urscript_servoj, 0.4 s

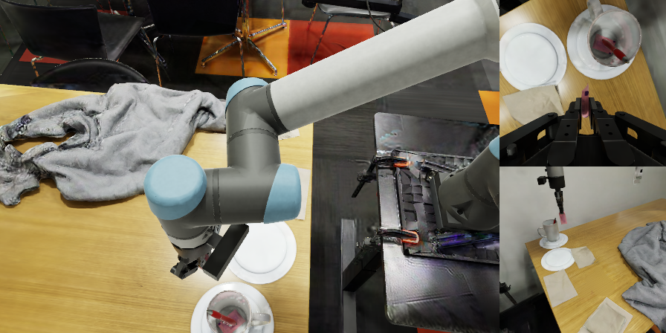R joints -170 -64 94 -120 -90 -146, 595 238 216, -1 0 -100, 41 91 0, 9. Camera 482 434 878, 6 -52 -85, -99 -12 0
servoj([-2.9724, -1.1093, 1.6320, -2.0869, -1.5693, -2.5520])
rq_move(228)

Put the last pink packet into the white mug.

servoj([-2.8292, -1.1758, 1.6854, -2.0796, -1.5694, -2.8168])
rq_move(254)
